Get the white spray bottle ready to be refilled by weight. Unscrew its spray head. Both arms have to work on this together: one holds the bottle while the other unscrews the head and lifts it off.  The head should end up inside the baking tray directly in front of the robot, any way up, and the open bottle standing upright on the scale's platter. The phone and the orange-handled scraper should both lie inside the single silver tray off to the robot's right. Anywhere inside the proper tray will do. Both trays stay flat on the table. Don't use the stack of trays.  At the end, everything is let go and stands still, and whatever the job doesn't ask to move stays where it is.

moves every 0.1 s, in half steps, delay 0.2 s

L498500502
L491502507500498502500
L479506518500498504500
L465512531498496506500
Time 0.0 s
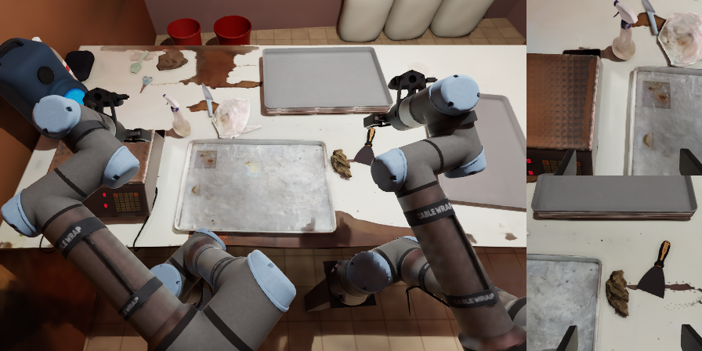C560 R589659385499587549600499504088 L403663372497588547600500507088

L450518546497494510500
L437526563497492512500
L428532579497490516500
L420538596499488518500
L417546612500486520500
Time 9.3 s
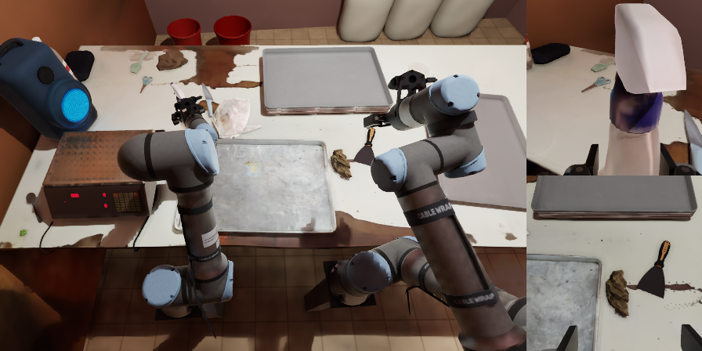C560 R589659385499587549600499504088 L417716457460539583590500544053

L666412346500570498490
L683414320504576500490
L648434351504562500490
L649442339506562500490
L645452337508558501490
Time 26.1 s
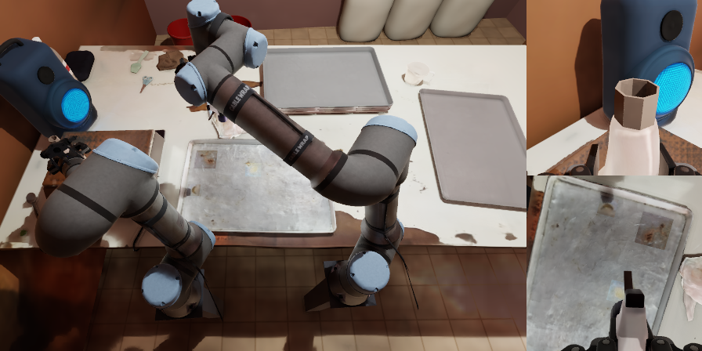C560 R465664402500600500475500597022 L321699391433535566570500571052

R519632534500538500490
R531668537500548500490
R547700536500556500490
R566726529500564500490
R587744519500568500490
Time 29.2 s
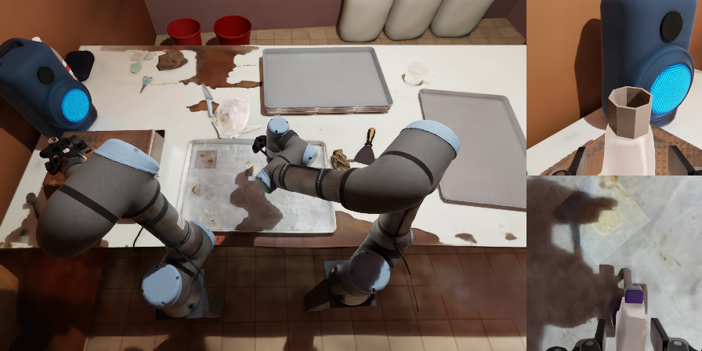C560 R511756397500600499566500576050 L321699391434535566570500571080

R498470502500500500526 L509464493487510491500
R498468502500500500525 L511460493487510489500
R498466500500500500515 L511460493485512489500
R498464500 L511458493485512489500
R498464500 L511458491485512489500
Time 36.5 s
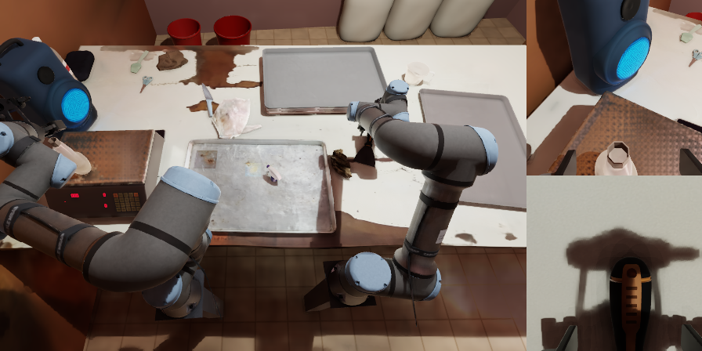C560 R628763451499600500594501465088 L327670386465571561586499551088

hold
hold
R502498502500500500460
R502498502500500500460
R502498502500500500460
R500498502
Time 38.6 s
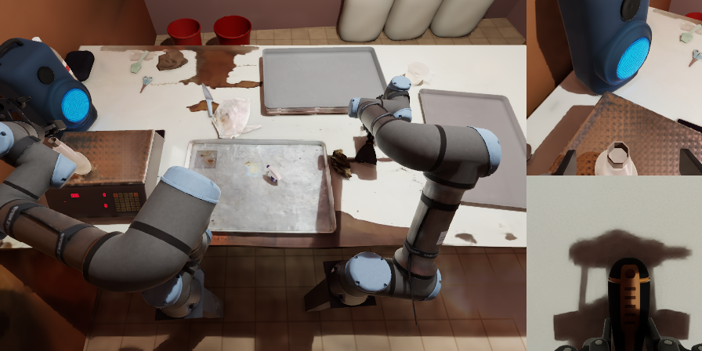C560 R628757450499600500594500466031 L327670386465571561586499551088

R500470502
R500482502
R500488502
R500492500
R500494500
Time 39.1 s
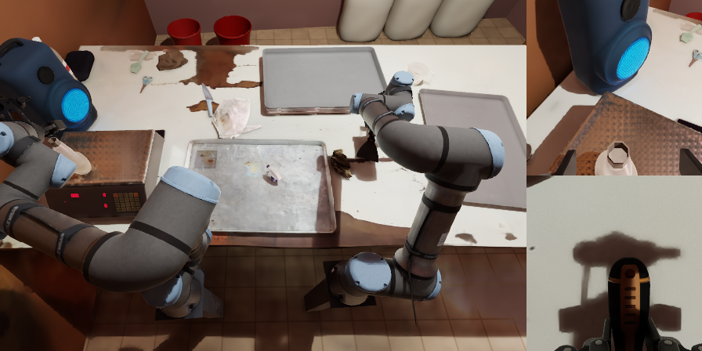C560 R628753451499600500594500466031 L327670386465571561586499551088

R500494500
hold
hold
hold
hold
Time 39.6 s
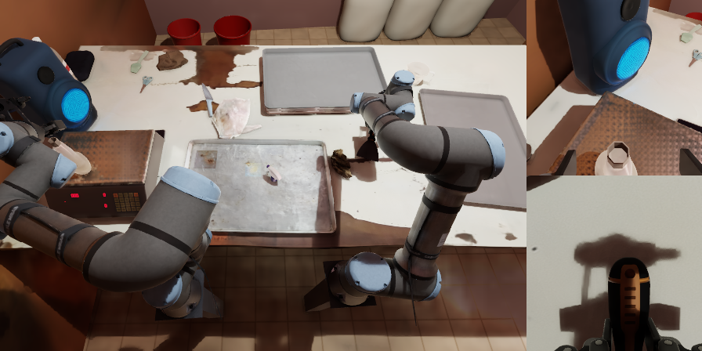C560 R628752451499600500594501466031 L327670386465571561586499551088

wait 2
R504502500500502500490
R516502499500510500490
R532502497500520500490
R555502494500532500490
R579502490500546500490
R601502486498560500490
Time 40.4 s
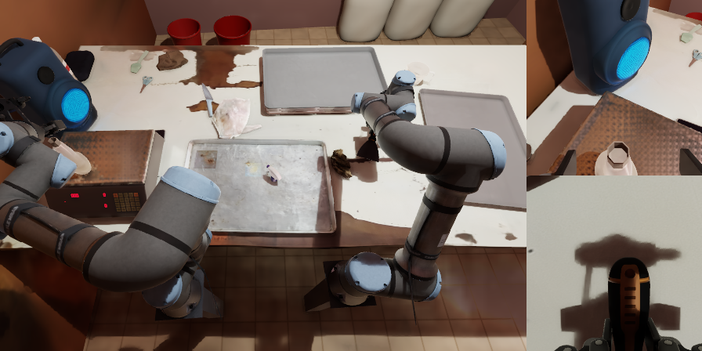C560 R630751450500600500592501461031 L327670386465571561586499551088

R624502480498572500490
R643502473498584500490
R661502464500594500490
R676502456500604500490
R687502446500612500490
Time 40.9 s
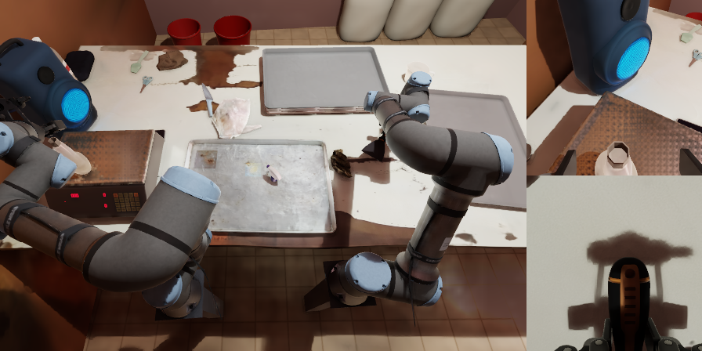C560 R645751448500600500576500435031 L327670386465571561586499551088

R696502435500618500490
R703502424500622500490
R705504414500626500490
R706504402500626500490
R705504394500628500490
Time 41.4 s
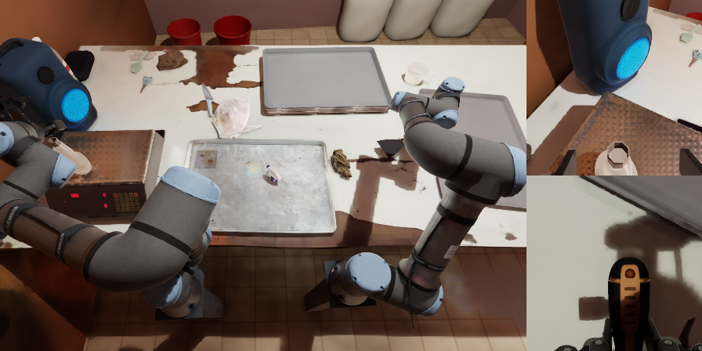C560 R673751439500600500527500404031 L327670386465571561586499551088

R700504385500626500490
R694504379500624500490
R684504376500620500490
R672504373500616500490
R658504376500608500490
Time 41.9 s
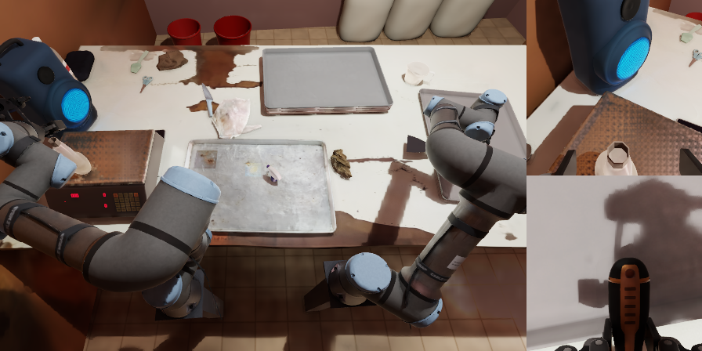C560 R704751423500600500462500407031 L327670386465571561586499551088

R644504379500600500490
R629504388500590500490
R610504396500580500490
R593506411500568500490
R574506428500554500490
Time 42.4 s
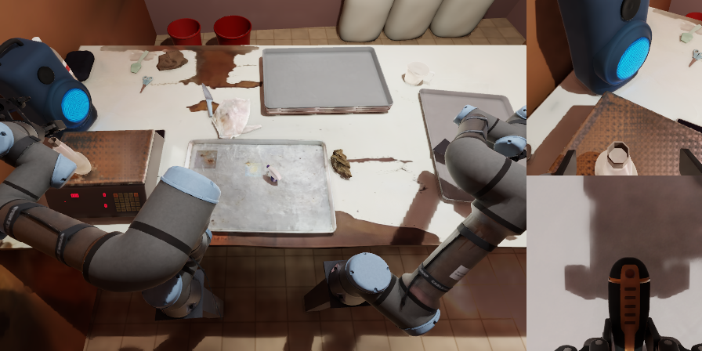C560 R728751403500600500417501445031 L327670386465571561586499551088

R552504446500540500490
R533504466500526500490
R520504479500514500490
R511504491500508502490
R506504494
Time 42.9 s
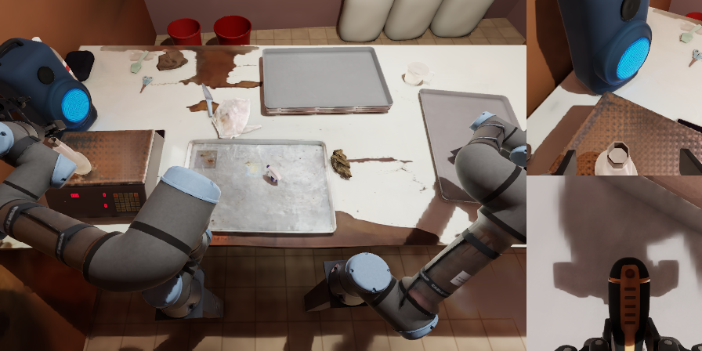C560 R737752394501600500406501465031 L327670386465571561586499551088

R504504498
R502504500
hold
hold
hold
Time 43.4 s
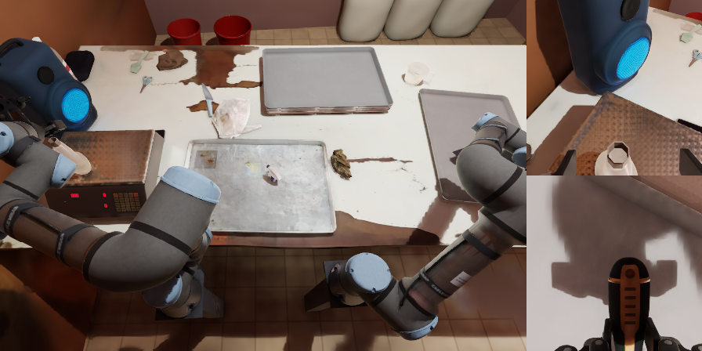C560 R738752394500600500406500467031 L327670386465571561586499551088

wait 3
R500520500
R500558500
R500578500
R500570498
R498550498
R498530498
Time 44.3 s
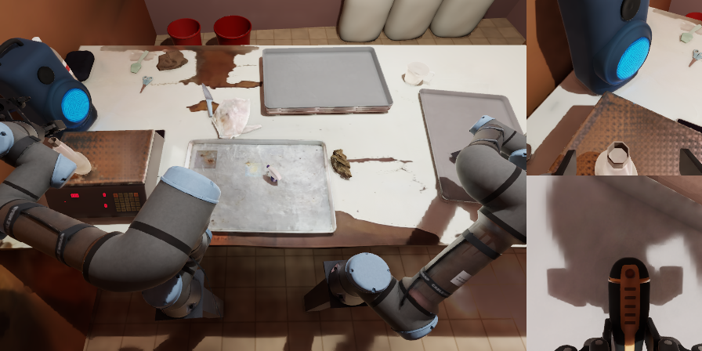C560 R738757394500600500406500467031 L327670386465571561586499551088

R498516500
R500508500
R500504500
hold
hold
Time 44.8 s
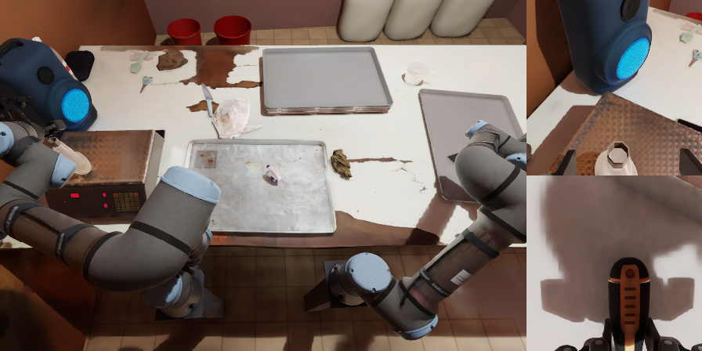C560 R738762394500600500406500467031 L327670386465571561586499551088

hold
hold
R500498500500500498540
R500498500500500500540
R500496500500500500540
R500494500500500500540
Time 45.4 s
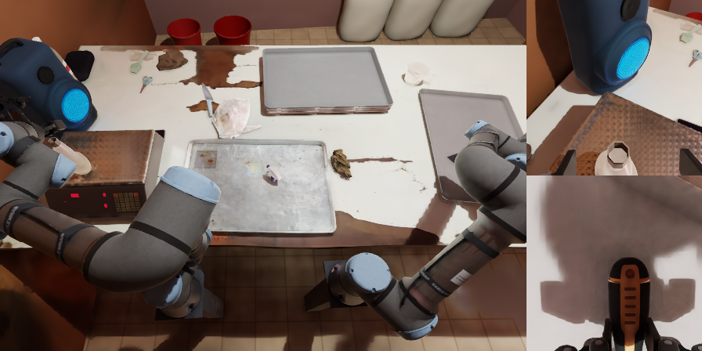C560 R738762394500600500406500467031 L327670386465571561586499551088

R500482500500500500540
R500472500500500500538
R500460502500500498522
R502456502500500498517
R502454502500500500517
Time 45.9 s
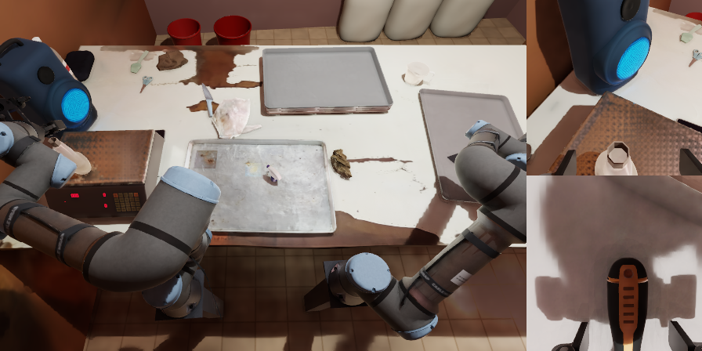C560 R738761393500600500406500467072 L327670386465571561586499551088

R500452502500500500508
R500462502
R500472502
R500484502
R500490502
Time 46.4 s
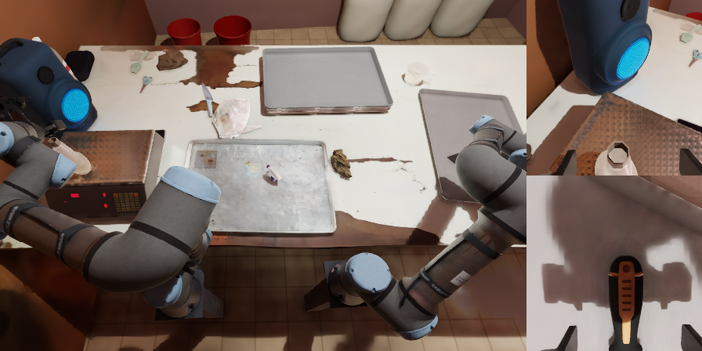C560 R738755393500600500406500467088 L327670386465571561586499551088

R500494502
hold
hold
hold
hold
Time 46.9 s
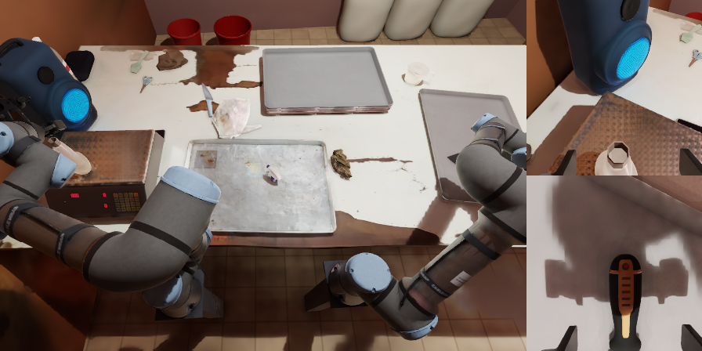C560 R738753394500600500406500467088 L327670386465571561586499551088

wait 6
L498502504498502502500
L493506513492508503500
L486514529485516507500
L476522548475528512500
L468534572467538515500
L464548596456550521500
L463564617450562524500
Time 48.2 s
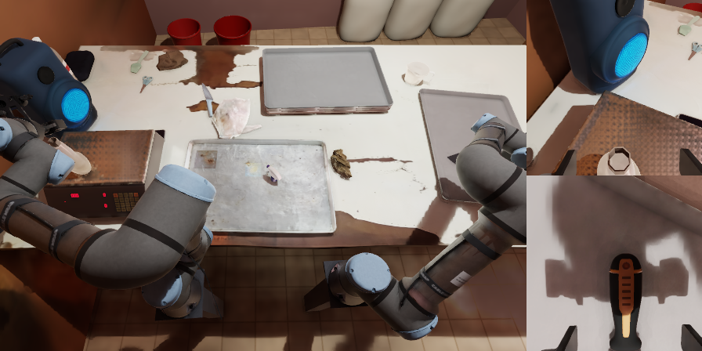C560 R738753394500600500406500467088 L326672389467573559589504545088

L465582640442574528500
L472602658438584529500
L482620677431594531500
L497638690429602531500
L514654700427608530500
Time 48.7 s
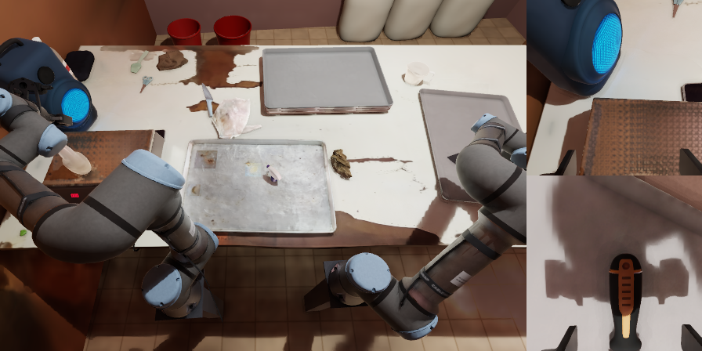C560 R738753394500600500406500467088 L320684409475585546597525505088

L534666703427612530500
L534630655444588524500
L546638652444588522500
L561644647446590520500
L574656652442596522500
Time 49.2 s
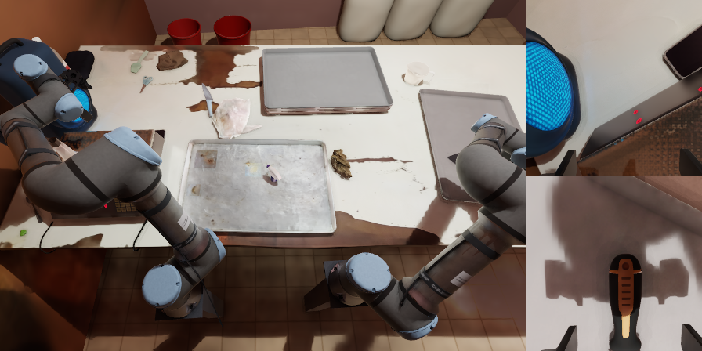C560 R738753394500600500406500467088 L322705437480595525579530447088

L588664651442600520500
L595662642442598518500
L596652626447590516500
L590634605455580515500
L576610582463564511500
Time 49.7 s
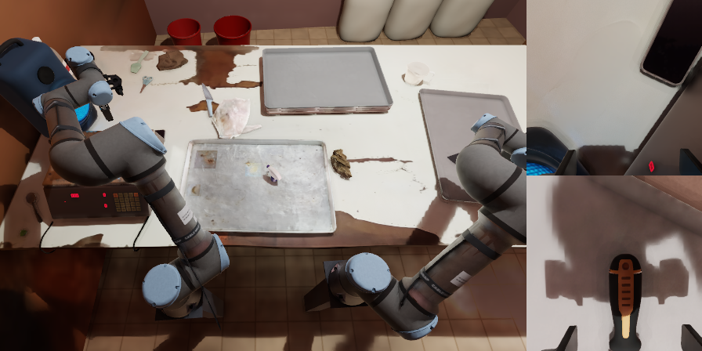C560 R738753394500600500406500467088 L334728459478597506540515409088

L558582559473548508500
L537552537482530505500
L523530520490518503500
L511516511494508502500
L506508504
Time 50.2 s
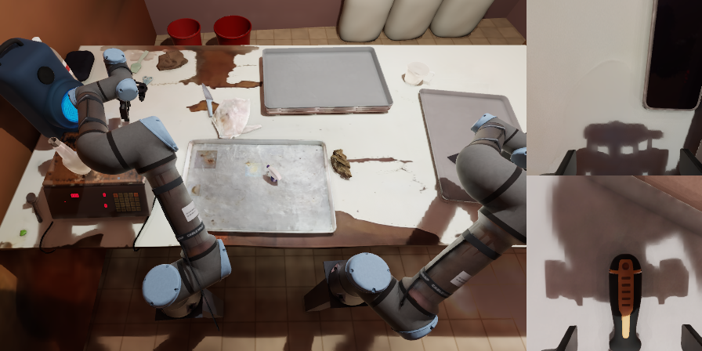C560 R738753394500600500406500467088 L343742469474597497513501401088

L502504502
hold
hold
hold
hold
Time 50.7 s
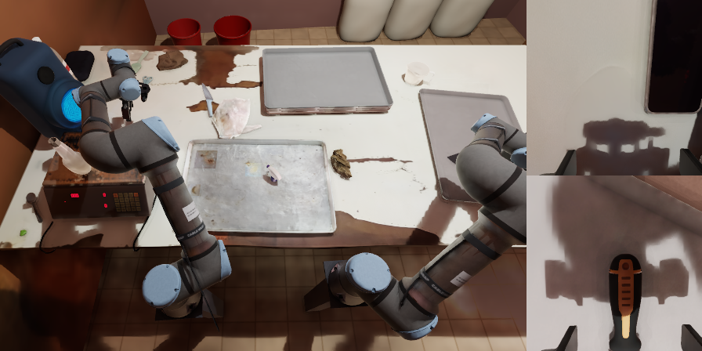C560 R738753394500600500406500467088 L344743470474596496511499401088

hold
L488528495
L464586479
L441644459
L436658451
L449628458
L468584469
L483548481
L493524489
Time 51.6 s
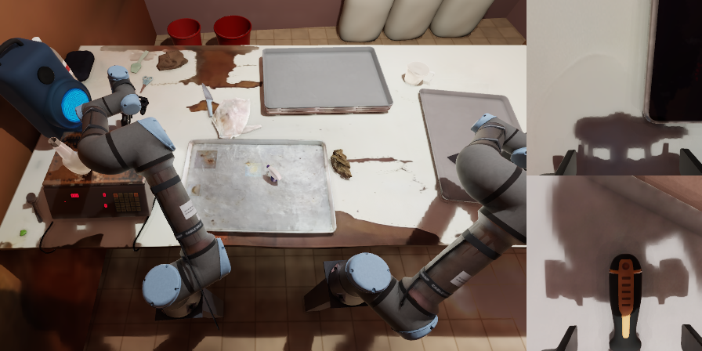C560 R738753394500600500406500467088 L336761465474596496511499401088

L496512494
L498506496
L498504498
hold
hold
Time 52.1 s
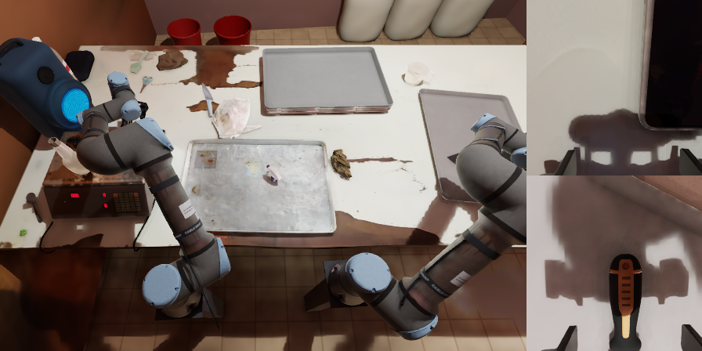C560 R738753394500600500406500467088 L335764463474596496511499401088

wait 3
L502504500
L504512500
L510516501
L516518501
L528516502
L534510503
L540506505
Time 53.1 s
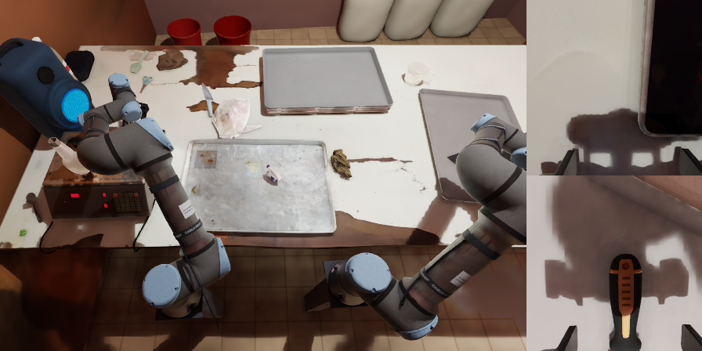C560 R738753394500600500406500467088 L336766463474596496511499401088

L544502505
L544498505
L546494506
L546494506
L546494506
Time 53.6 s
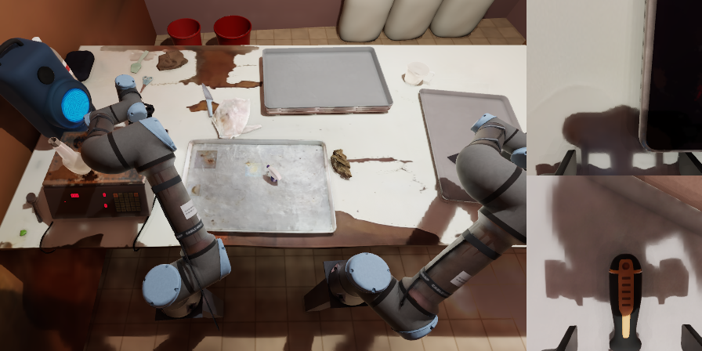C560 R738753394500600500406500467088 L342767464474597496511499401088

L544492505
L544492505
L534492505
L532494504
L530494504
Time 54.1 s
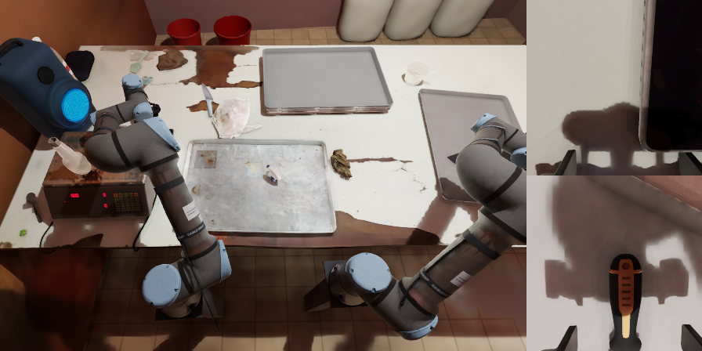C560 R738753394500600500406500467088 L349767464474597496511499401088

L528494504
L528494504
L526494504
L524494504
L522492504
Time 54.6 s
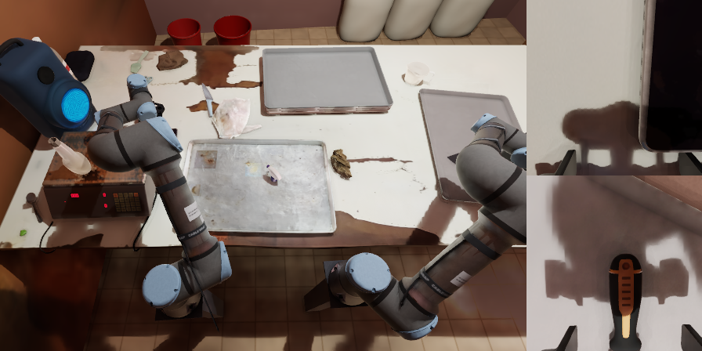C560 R738753394500600500406500467088 L353768465474597496511499401088

L518492503
L518486503
L518478503
L514470503
L508462501
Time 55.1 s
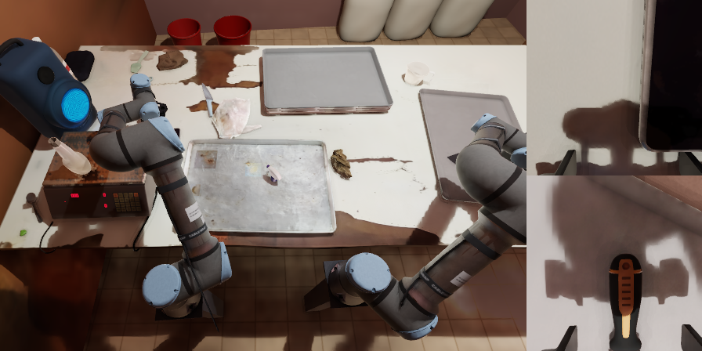C560 R738753394500600500406500467088 L356767465474597496511499401088

L504466500
L502472502
L500478502
L500484502
L500488502
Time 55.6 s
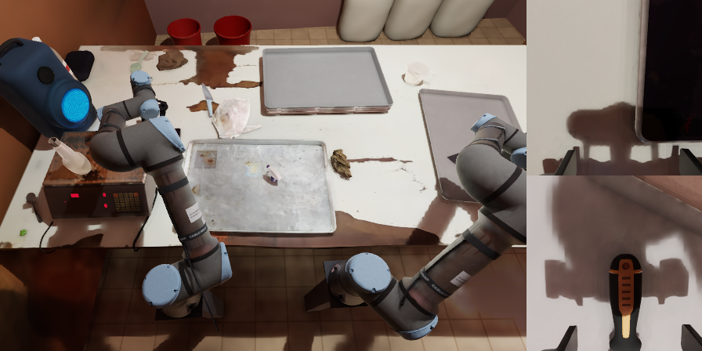C560 R738753394500600500406500467088 L357764465474597496511499401088

L500490502
L500492502
L500494502
hold
hold
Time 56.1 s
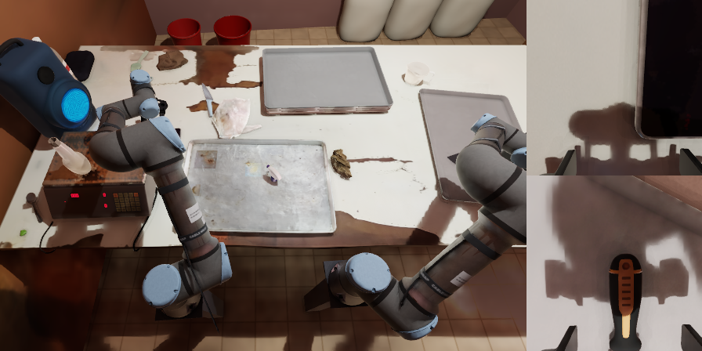C560 R738753394500600500406500467088 L357762465474596496512499401088

hold
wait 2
L569482493
L693446473
L754430454
L726440455
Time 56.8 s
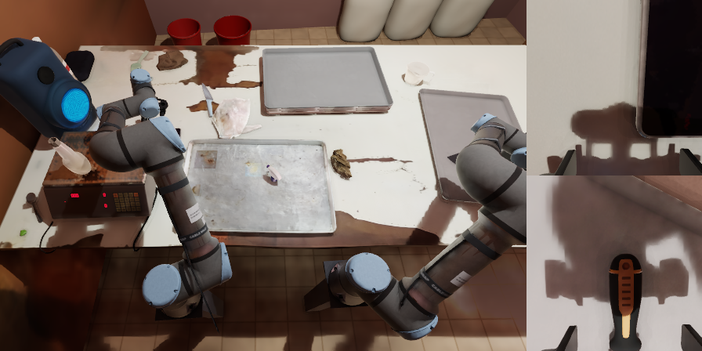C560 R738753394500600500406500467088 L360761466474596497512500401088

L659458464
L590478475
L545490485
L521498492
L510500495
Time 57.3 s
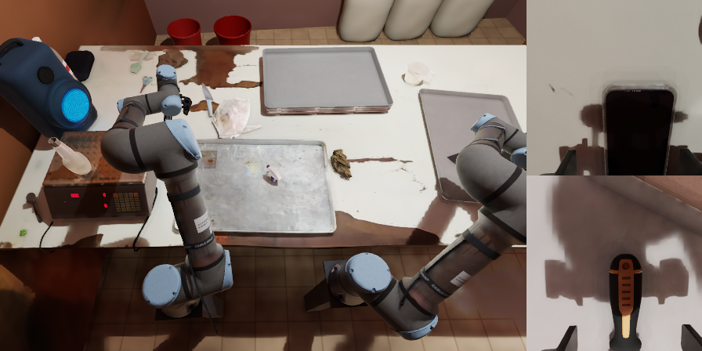C560 R738753394500600500406500467088 L388753461474596497512500401088

L504502496
hold
hold
L496502502
L496500502
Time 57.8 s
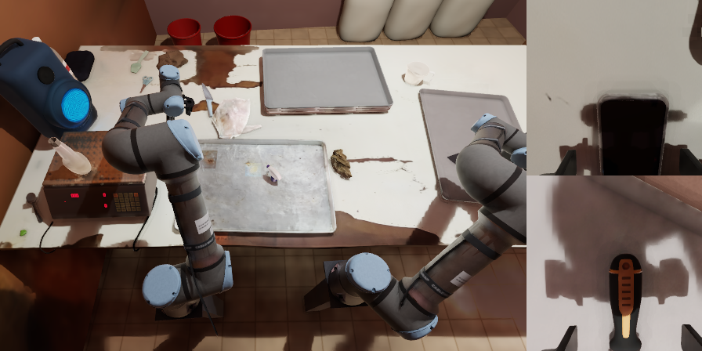C560 R738753394500600500406500467088 L390753460474596496512499401088

L496500502
L496500502
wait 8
L498530496
L491582485
L488608479
L487596481
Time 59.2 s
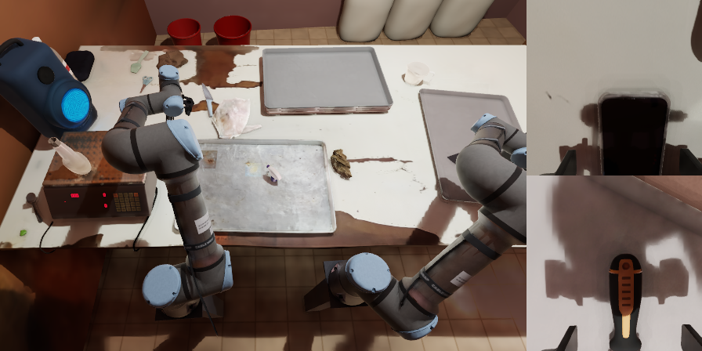C560 R738753394500600500406500467088 L390755460474596496512499401088

L491568485
L495540490
L496520494
L498510496
L498504498
